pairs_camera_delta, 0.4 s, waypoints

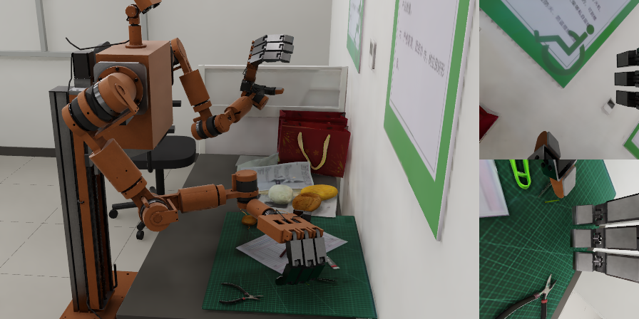R 181 315 1550, 2 93 37, 39 -35 85, 30, tips -136 -56 127, -128 -89 124, -105 -116 122, -85 -144 112. L 168 -316 2195, 92 38 6, 37 -85 -38, 121, tips -131 38 143, -217 178 107, -191 209 105, -162 233 93. Camera 866, 0 -94 -34

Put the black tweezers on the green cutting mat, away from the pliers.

R: position x=+42 y=-4 z=+21 rotation rx=-1.2 ry=-0.2 rz=-1.0 grip=-1 thumb thumb_x=+0 thumb_y=+0 thumb_z=-1 index index_x=+0 index_y=+0 index_z=+0 middle middle_x=+0 middle_y=+0 middle_z=-1 ring ring_x=+0 ring_y=+0 ring_z=+0 | L: position x=+1 y=-1 z=+2 rotation rx=+0.2 ry=-0.1 rz=+0.0 thumb thumb_x=+0 thumb_y=+0 thumb_z=+0 index index_x=+1 index_y=-1 index_z=+1 middle middle_x=+1 middle_y=-1 middle_z=+1 ring ring_x=+0 ring_y=+0 ring_z=+0
